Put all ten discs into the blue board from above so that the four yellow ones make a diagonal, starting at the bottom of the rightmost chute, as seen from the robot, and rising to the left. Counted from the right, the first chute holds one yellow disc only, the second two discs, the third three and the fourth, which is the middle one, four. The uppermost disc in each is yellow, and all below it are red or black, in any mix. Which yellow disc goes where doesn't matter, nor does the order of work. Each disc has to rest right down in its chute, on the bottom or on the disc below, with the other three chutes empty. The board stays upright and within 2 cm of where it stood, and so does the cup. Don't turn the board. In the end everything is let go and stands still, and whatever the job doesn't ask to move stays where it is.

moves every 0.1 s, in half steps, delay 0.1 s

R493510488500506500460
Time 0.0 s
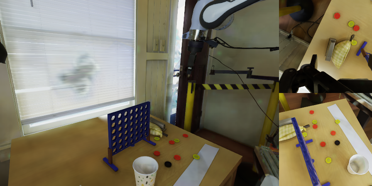C514 R567525447493599514462510408088e654443353

R486520478499510498460
R472538459497518500461
R461552444496524498472
R457554442497524500481
R454558442497524500491
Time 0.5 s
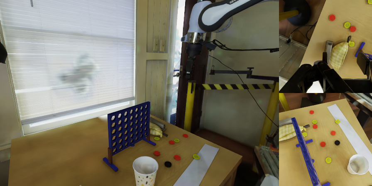C514 R564530442496599512455509411051e653443353

R453560443498524501500
R451560441498526501500
R461548454498520501500
R460548453498520501500
R457548452497522502500
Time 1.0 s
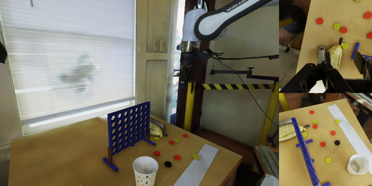C514 R557540431499599511444508417046e649443353

R451556444497524502500
R458546454498520504500
R455550453497520502500
R453552453497522502500
R446556448497524502500
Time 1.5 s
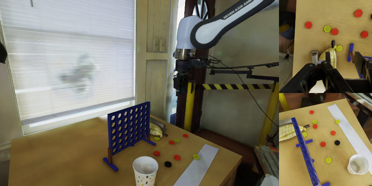C514 R550549422500600509436507424046e644443355

R455548456497520502500
R452550456497520502500
R449552455497522502500
R443558450495526504500
R450546460497520502500
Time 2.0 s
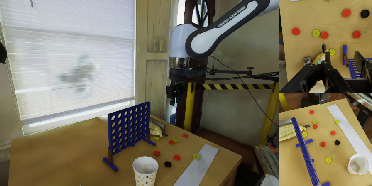C514 R542559413501600507427506432046e637444357

R446550461497520502500
R440550463497522502500
R432554459495526504500
R441544467497520502500
R436548468496520501500
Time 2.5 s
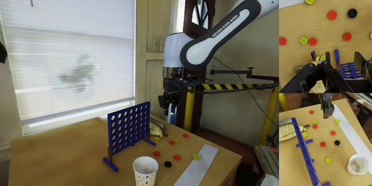C514 R534569405501600505420504441046e629446359

R432552469496522501500
R424558465494526502500
R434548472497522502500
R431552471497522502500
R430554473497522502500
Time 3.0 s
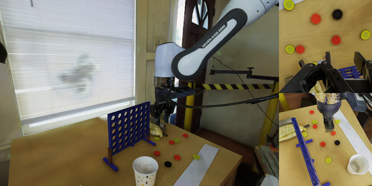C514 R525578399501600503413503450046e618450362

R425560469495524504500
R434550475495520504500
R434556475496518501500
R432562476497516502500
R426568475497514502500
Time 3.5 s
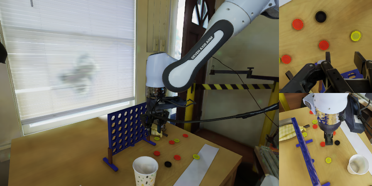C514 R515588394501600501409501459046e608456364

R437558479498512501500
R443562480498508501500
R448562484498506501500
R453560487
R458550491
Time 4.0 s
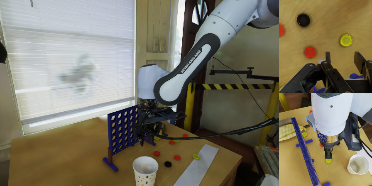C514 R507600389501600500407501463046e599463366

R465544493
R472538496
R476532498
R480526500
R482524499
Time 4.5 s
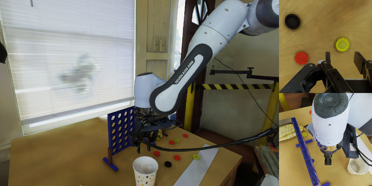C514 R504607388501600500407501463046e593469367

R484518499
R484518499
R486518501
R486518501
R486512501
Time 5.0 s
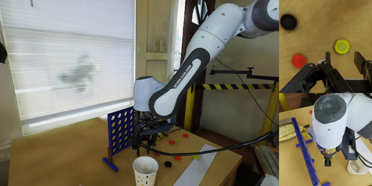C514 R504611388501600499407501463046e592471367

R488508501
R488504501
R488502501
R488500501
R488500501
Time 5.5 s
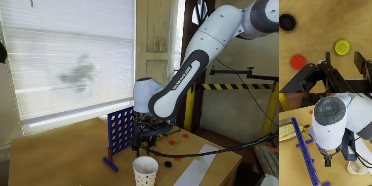C514 R503612388501600499407501463046e591472367

R490502500
R494502502
R497502502
hold
hold
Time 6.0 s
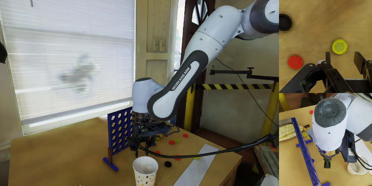C514 R502612388500600500407500464046e590472367

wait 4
R502510496
R502520493
R501528492
R502532493
R502530496
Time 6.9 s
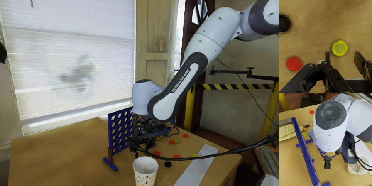C514 R502614387500600500407500464046e589473367

R500522497
R500518500
R498516501
R498516501
R497516500
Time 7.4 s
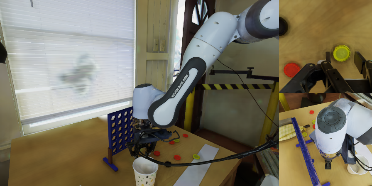C514 R503619387500600500407500464046e588475367

R497516500
R497510500
R497506500
hold
hold
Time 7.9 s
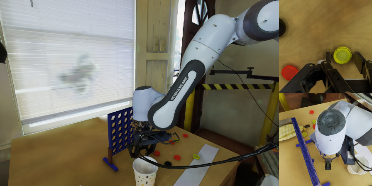C514 R502620387500600500407500464046e587477367

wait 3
R500502500500500500460
R500502500500500500460
R500502500500500500460
R500500500500500500467
R503488500500500500469
